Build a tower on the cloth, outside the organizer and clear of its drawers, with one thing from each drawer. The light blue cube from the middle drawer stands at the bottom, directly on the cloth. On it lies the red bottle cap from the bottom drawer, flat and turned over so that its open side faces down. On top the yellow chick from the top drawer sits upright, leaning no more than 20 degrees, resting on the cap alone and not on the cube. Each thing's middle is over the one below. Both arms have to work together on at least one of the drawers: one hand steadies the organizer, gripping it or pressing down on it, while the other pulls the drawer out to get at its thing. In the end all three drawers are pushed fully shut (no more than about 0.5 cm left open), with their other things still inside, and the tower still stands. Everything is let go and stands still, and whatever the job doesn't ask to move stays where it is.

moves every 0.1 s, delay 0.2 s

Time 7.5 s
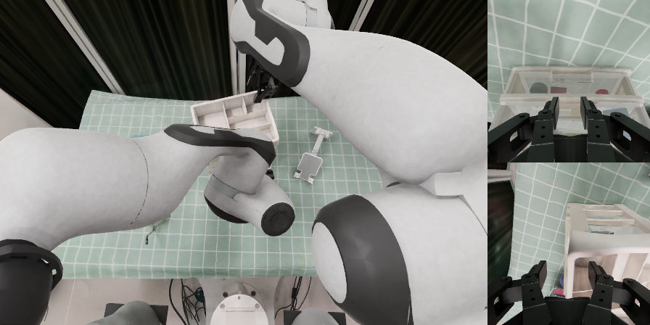C568 R513653369474596492528500404050e548562259 L508690322484581556404501472027e443556255

hold
hold
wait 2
R500500499500500500460
R500500498500500500460
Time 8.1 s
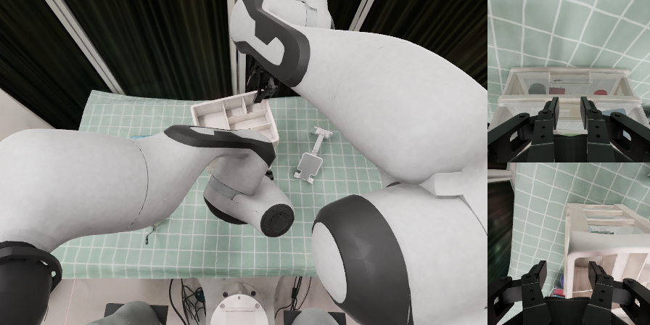C568 R513653369474596492528500404050e548562259 L508690322484581556404500472027e443556255

R500500498500500500460 L500501501
R500501498500500500469 L500501502500501500500
R500501498500500500484 L498503505
R500500499500500500494 L497504508
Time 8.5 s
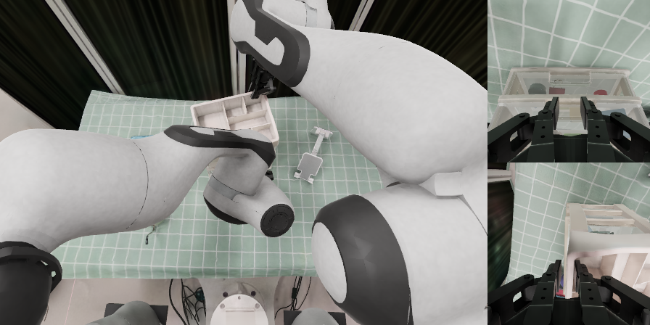C568 R513653369474596492528500404011e548562259 L508690322484581556404500472027e443556255

R501500499500500500495 L498504508
R501501499500500500495 L499505508499502500500
R501500499500500500495 L500506508
R501500499 L501507509499503499500
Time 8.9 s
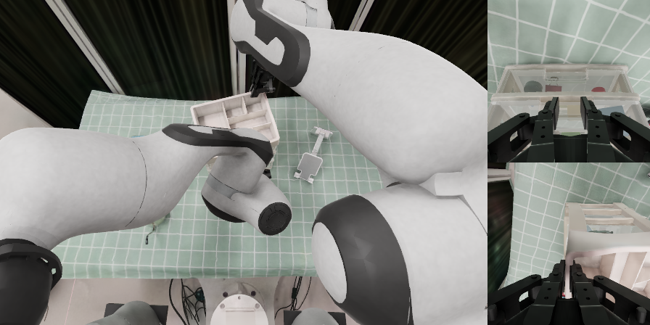C568 R513653369474596492528500404005e548562259 L506691323483580557404500472027e442556255

R500501499 L501507509499503499500
R500500499 L501507509
R500500499 L502507507
R501500499 L503507506
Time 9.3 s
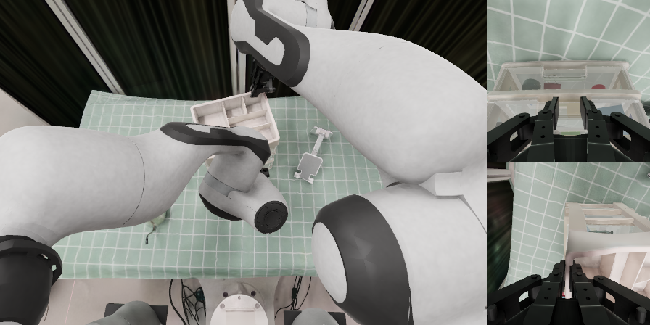C568 R513653369474596492528500404005e548562259 L505691325484580558404500473027e442556256

R500501499 L503506506
R500500499 L503506506
R500500499 L503506506
R500501499 L503506506
R500500499 L503506506
R500500499 L503505506
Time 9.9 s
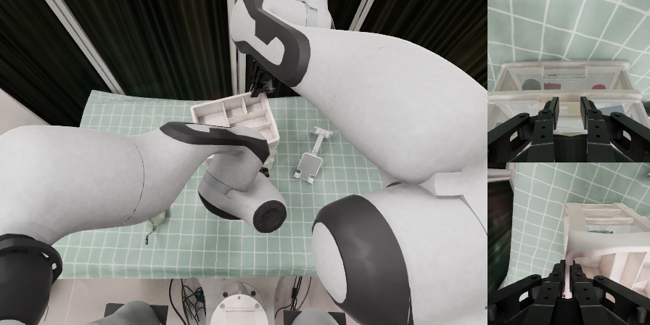C568 R513653369474596492528500404005e548562259 L505691325484580558403500474027e442557256

L503504505
L503502503
L502501502
hold
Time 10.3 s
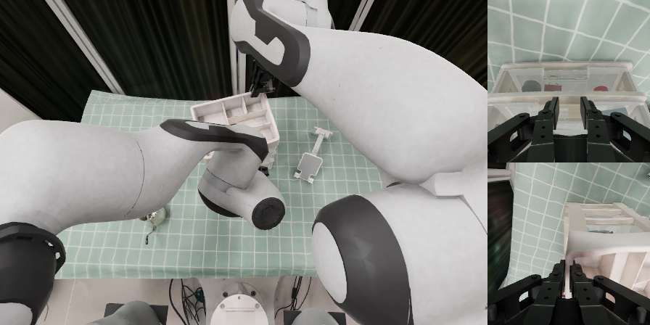C568 R513653369474596492528500404005e548562259 L505693326485581557403501474027e442558258

L501498499
L500498499
L500498499
L500498499
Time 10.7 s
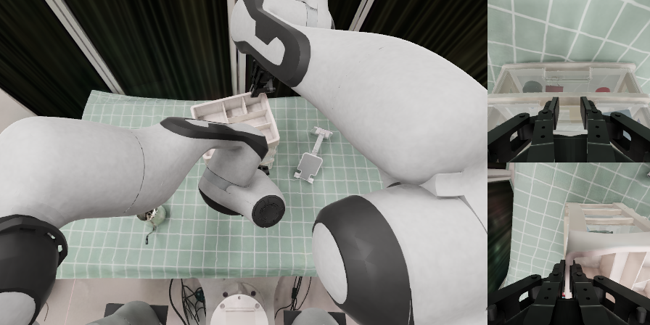C568 R513653369474596492527500404005e548562259 L505693327485581557403501474027e441558259

L500498499
L500498499
L500498499
L500498499
L500498499
L499498499
L498498499
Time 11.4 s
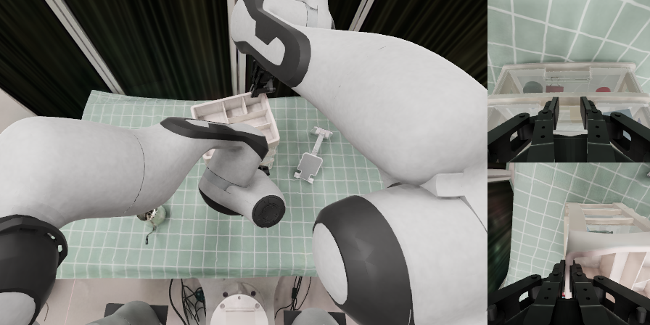C568 R513653369474596492527500404005e548562259 L506693327486581557403500475027e441558259

L498498500
L498498500
L498498500500499500538
L498498500500499500538
L498498500500499500537
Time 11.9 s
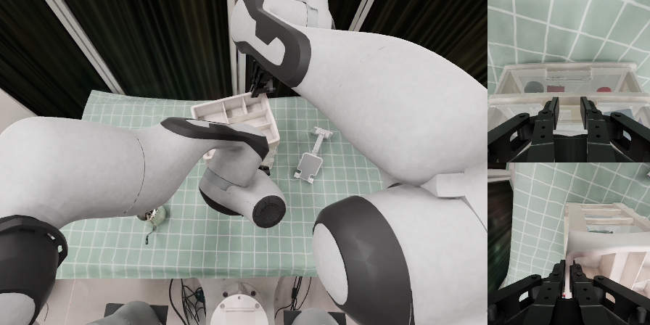C568 R513653369474596492527500404005e548561259 L506693327486581557403501475027e441558259

L497499500500499501524
L497499501500499501512
L497498502501499500511
L497498502501499500511
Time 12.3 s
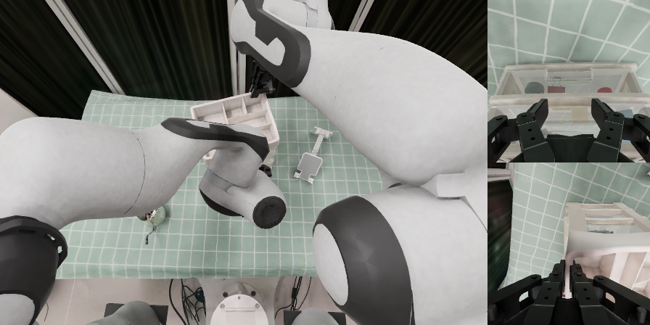C568 R513653369473596492528500404005e548561259 L506693326486581556403500475054e442558259

L497498502501499500511
L497498502501499500511
L497498502501499500511
L497498502501499500511
L497498502501499500511
L500499498501499500511
L503501494501499500511
L505501485501499500511
L508501476501499500511
L511501462500499500511
L515501449500500500511
L514501451500500500511
L515501448501500500511
L515501447501500500511
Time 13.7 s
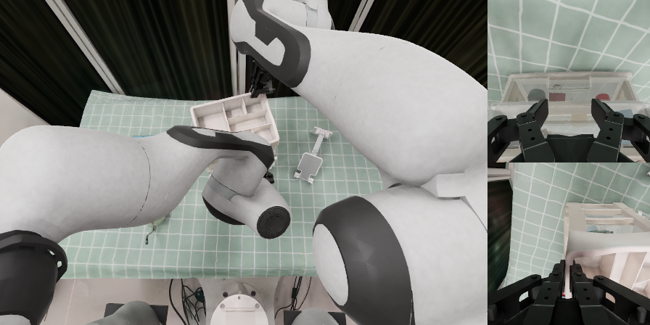C568 R513653369473596492528500404005e548561259 L508693319485581556403500475054e443557256

L512501456501500500511
L512501457500500500511
L512501459500500500511
L509501467500500500511
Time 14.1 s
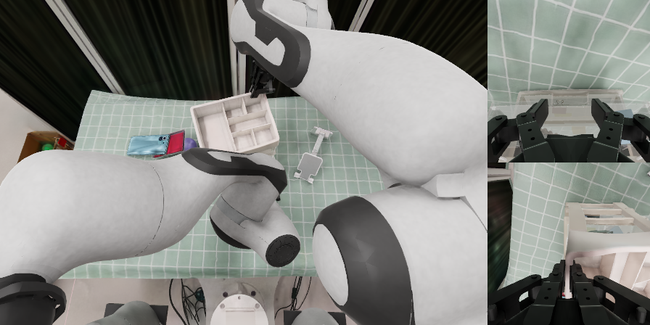C568 R513653369473596492528500404005e548561259 L511693308485581557403500475054e446555252

L509501469500500500511
L508501470500500500511
L507501476500500500511
L506501477501500500511
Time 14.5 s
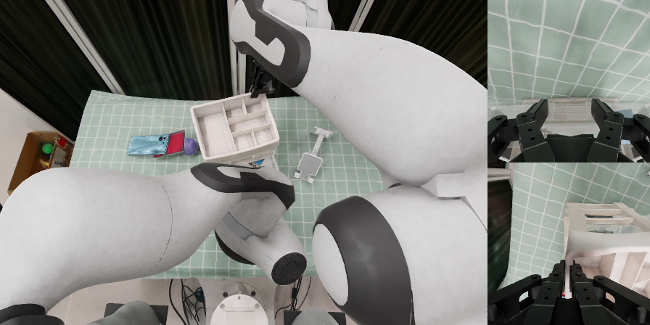C568 R513653369473596492528500404005e548561259 L513693301485581556403500474054e447554249

L506501479501500500511
L506501479501500500481
L506500478500500500481
R501500502 L506499478500500500481
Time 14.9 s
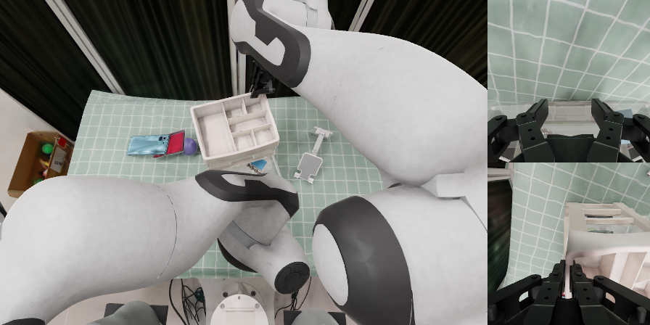C568 R513653369473596492528499404005e548561259 L514693297485581557403500474054e448554247

R501500502 L506499478500500500487
R501500502 L506501478
R501500502 L506503476
R501500502 L500500500500500500500
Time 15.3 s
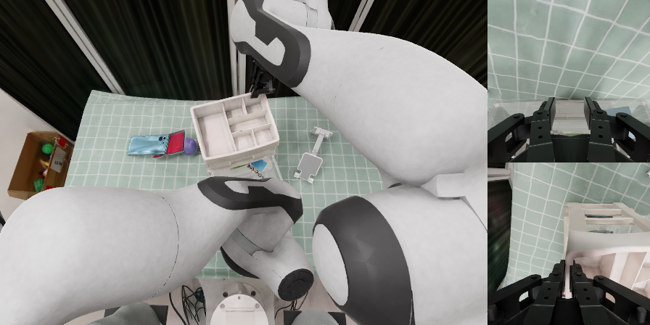C568 R513653369473596492528499404005e548561259 L515691295484580558403500474035e449553245

R501500502 L500500500
R501500502
R501500502 L503504495
L505505492
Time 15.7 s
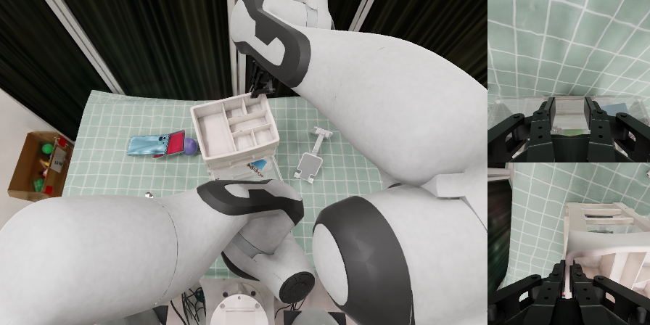C568 R513653369473596492528499404005e548561259 L514690296483579559404500473035e449552243

L505506491497502500500
L505507490497502500500
L505507490497502500500
L505508490497502500500
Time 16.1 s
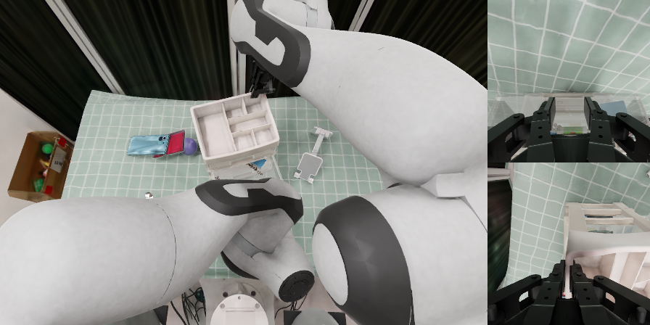C568 R513653369473596492528499404005e548561259 L514689297483578560404500473035e449552242

L506507487497502500500
L506507485497501500500
L507503481497500499500
L507500479497500499500
L507489480494498497466
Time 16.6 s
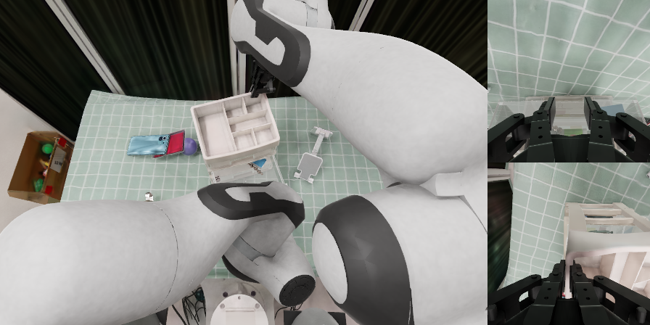C568 R513653369474596492528499404005e548562259 L515689295484579559404500474035e449552242

L505478482491497496466
L501464493488495494467
L494455505488494493483
L490462512494496494500
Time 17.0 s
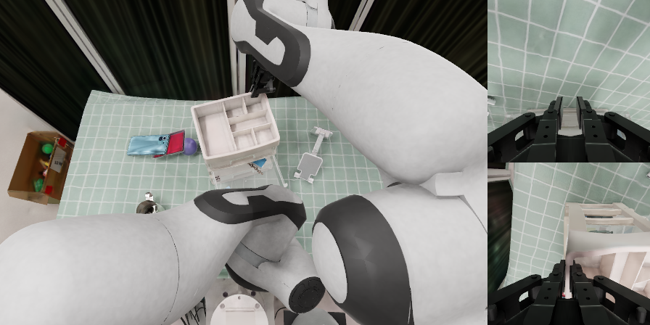C568 R513653369474596492528499404005e548562259 L518688287484585549405499470010e449550237

L481468519494495494500
L475476519490493493500
L469485522485492492499
L465490527483491490499
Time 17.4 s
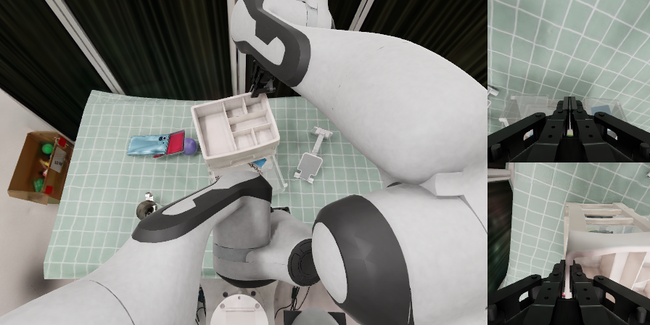C568 R513653369474596492528499404005e548562259 L516678289486592537407500464001e447547219

L466498526483491490499
L470503522484492491499
L476506516486494493499
L484510509487495495499
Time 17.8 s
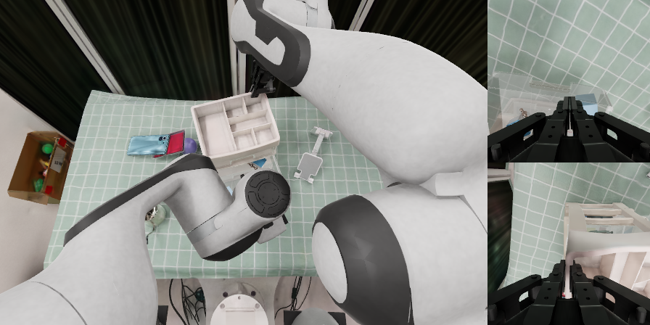C568 R513653369474596492528499404005e548562259 L505674297492598519411502454001e444546216

L490512505488496496499
L495513503489497497499
L498512504491498497499
L499510505492498497499
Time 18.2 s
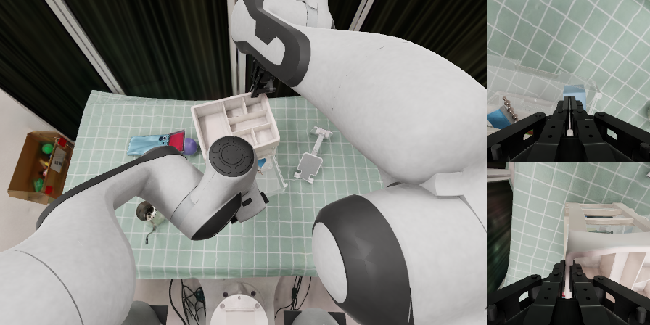C568 R513653369474596492528499404005e548562259 L498675301497600508414502449001e442546219

L501508505493499498499
L501508505493499498499
L502509505494499498499
L501511505494499498499
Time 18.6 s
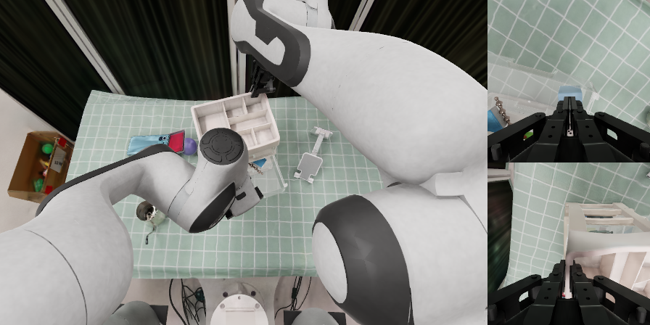C568 R513653369474596492528499404005e548562259 L496677302499600503415501447001e442546222

L501510505495499499499
L502508505495499499499
L503505505496500499499
L503504505497500499499
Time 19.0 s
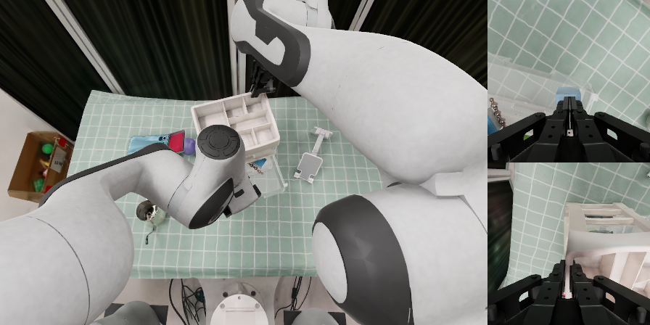C568 R513653369474596492528499404005e548562259 L496679302500600501416500446001e442546224

L503503504497500499499
L503503504497500499499
L502503504497500499499
L502503503
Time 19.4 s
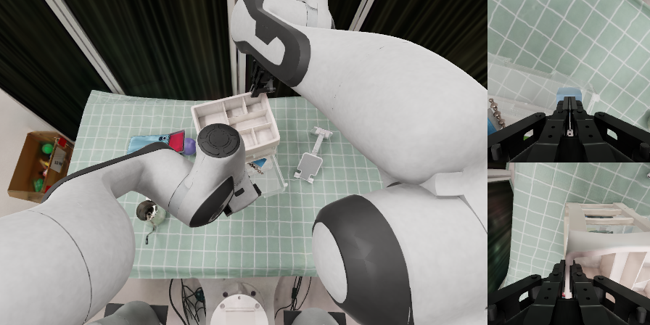C568 R514653369474596492528500404005e548562259 L496680302500600500416500446001e442546226

L501502502
hold
hold
L500498498
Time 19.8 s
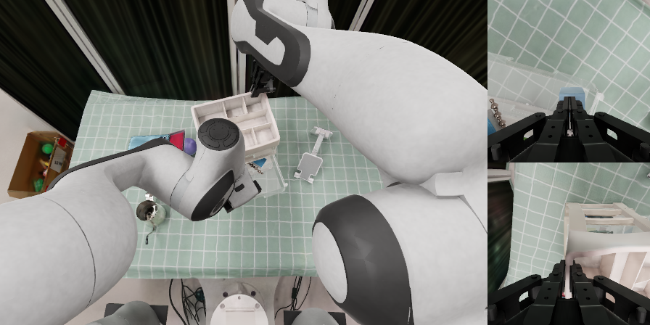C568 R514653369474596492528500404005e548562259 L496681303501600497416499446001e442547228

L499498499
L499498499
L499498499
L499498499
L499498499
L499498499
L499498499
L499498499
L499498499
L499499498
L499499498
L499500498
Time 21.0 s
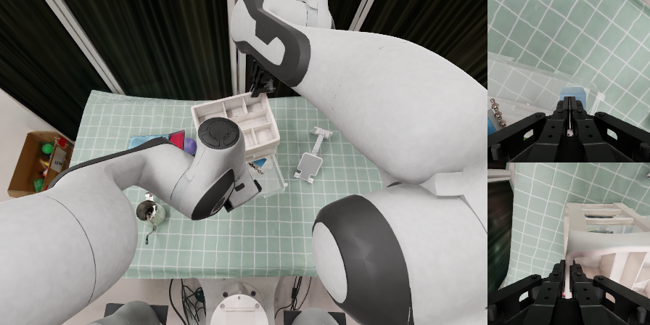C568 R514653369474596492528500404005e548562259 L497680304501600497416499446001e442547229

L499501498
L500501498
L500501498
hold
hold
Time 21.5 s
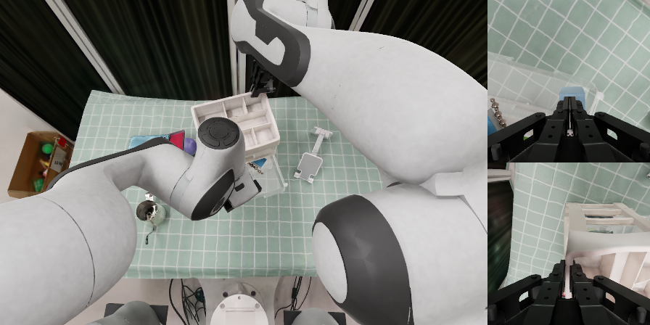C568 R514653369474596492528500404005e548562259 L496680303501600497416499446001e442547228

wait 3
L499502501
L497505502501499500499
L496510504502499501499
L495515506503499501499
L495517507503499501499
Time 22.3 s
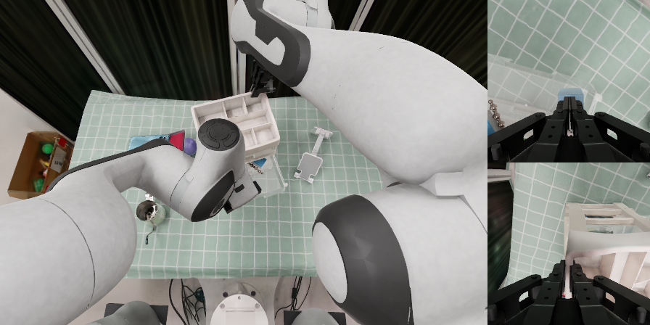C568 R514653369474596492528500404005e548562259 L496681303500600497416499446001e442547228

L496519508503498501499
L498518508502498501499
L499517509
L500516509
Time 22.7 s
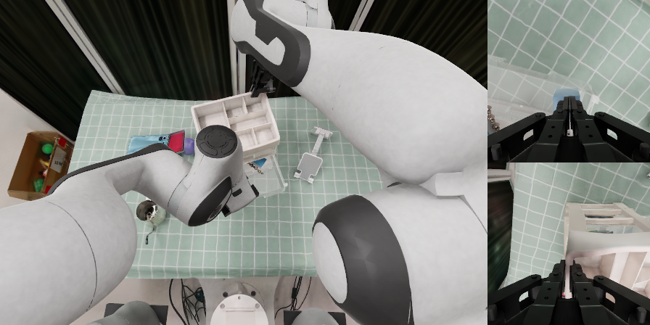C568 R514653369474596492528500404005e548562259 L495683302500600499415500447001e442547228

L501515509
L503515509
L505515510
L510515511
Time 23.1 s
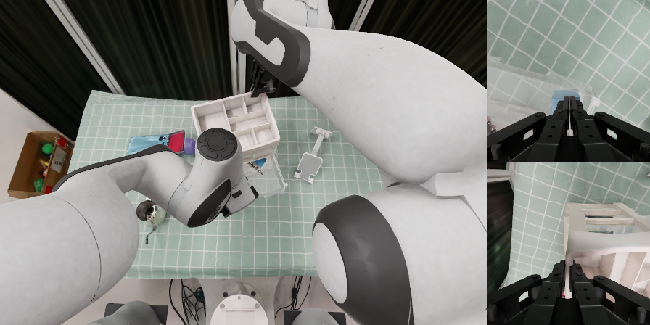C568 R514653369474596492528500404005e548562259 L495685302500600499415499447001e442547230

L515515511
L521515512
L525516511
L526516510
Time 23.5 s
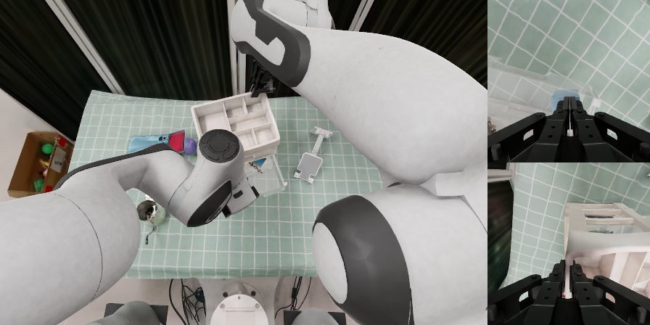C568 R514653369474596492528500404005e548562259 L495685303499600501416499446001e442547231

L525517509
L523516508
L522516508
L520516507
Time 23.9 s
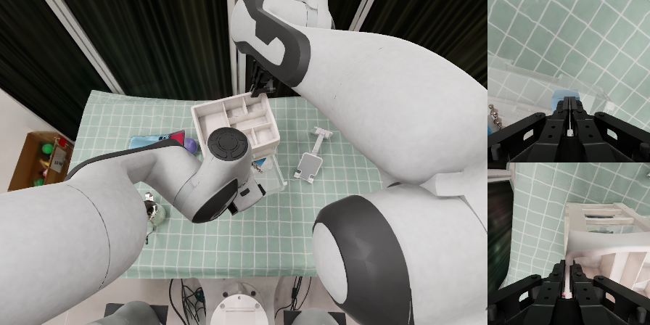C568 R514653369474596492528500404005e548562259 L499685305499600502416500446001e443548233

L519516506
L518517506
L516516505
L514516505
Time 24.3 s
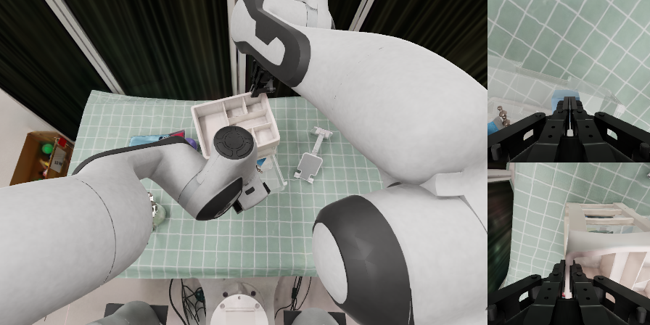C568 R514653369474596492528500404005e548562259 L502685306499600502416501446001e443548235

L512516504
L510516504
L510516504
L510516504
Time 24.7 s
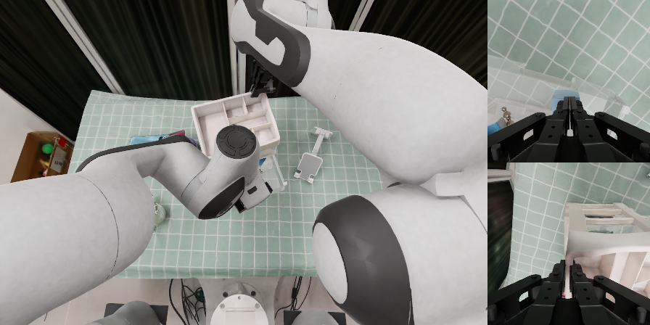C568 R514653369474596492528500404005e548562259 L503685306500600502416501446001e443549236

L500500500500500500499
hold
hold
hold
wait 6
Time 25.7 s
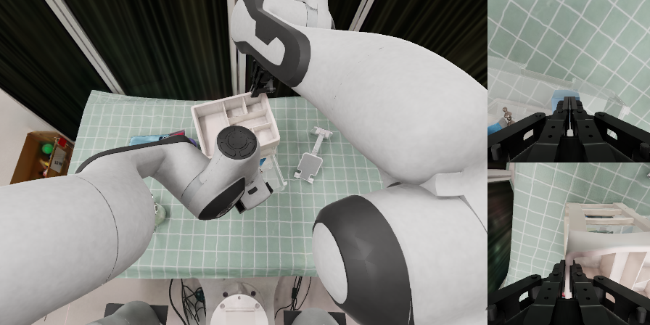C568 R514653369474596492528500404005e548562259 L503685306500600502415501447001e443548235

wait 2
L500498500
L500495501
L500492503499501500540
L499488506499502500540
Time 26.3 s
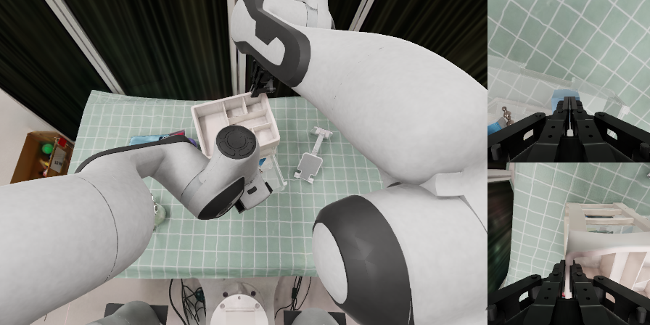C568 R514653369474596492528500404005e548562259 L503685306500600502416501446001e443548235

L499488509498503500540
L499490512498504500540
L500492512499503500530
L502494510499502500517
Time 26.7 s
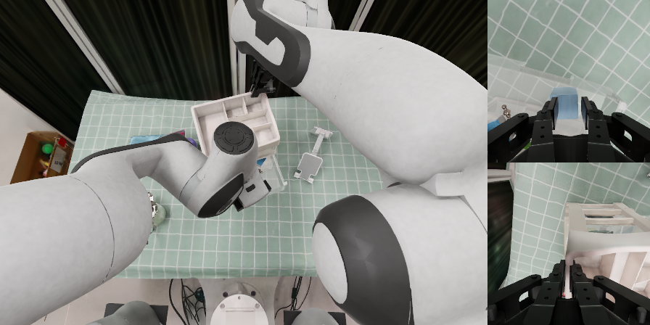C568 R514653369474596492528500404005e548562259 L502683306500600501415500447035e443548235

L503500507
L504504506
L504509505
L504512505
